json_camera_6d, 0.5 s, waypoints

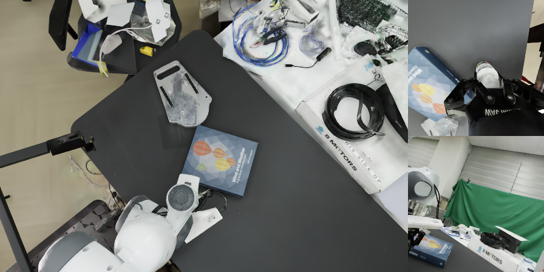R -61 252 1272, 0 27 96, -83 54 -16, 57. Camera 1354, 0 -27 -96
{"arm": {"position": [-0.061, 0.252, 1.272], "rotation": [0.561, 0.797, -0.224, -0.827, 0.539, -0.157], "gripper": 0.057}}

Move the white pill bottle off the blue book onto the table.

{"arm": {"position": [-0.062, 0.251, 1.279], "rotation": [0.561, 0.797, -0.224, -0.828, 0.539, -0.153], "gripper": 0.017}}
